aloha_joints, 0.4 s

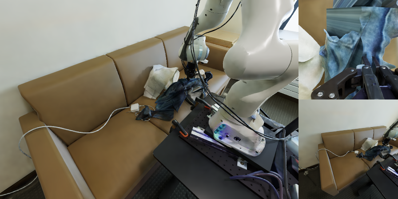R joints -40 45 -2 -120 9 166 -127, 405 -377 247, 0 -1 -100, -97 25 -1, 9. Camera 3 495 876, 51 -51 -69, -71 -70 0
[-0.692, 0.784, -0.033, -2.096, 0.154, 2.900, -2.212, 0.11]

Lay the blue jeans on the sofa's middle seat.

[-0.737, 0.945, -0.020, -1.944, 0.146, 2.903, -2.251, 0.00]
